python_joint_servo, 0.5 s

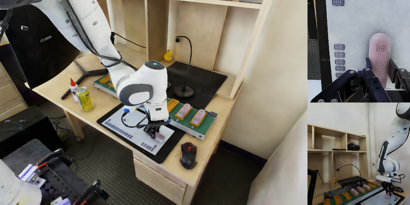R joints -1 28 -16 -130 18 156 55, 497 -174 26, -1 0 -100, 100 3 -1, 30. Camera 86 -468 632, 62 45 -64, 58 -81 -1
arm.servo_j([-0.026, 0.486, -0.277, -2.272, 0.311, 2.730, 0.965])
arm.gripper.move(0.030)

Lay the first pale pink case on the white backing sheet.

arm.servo_j([-0.007, 0.442, -0.301, -2.281, 0.284, 2.695, 0.985])
arm.gripper.move(0.045)
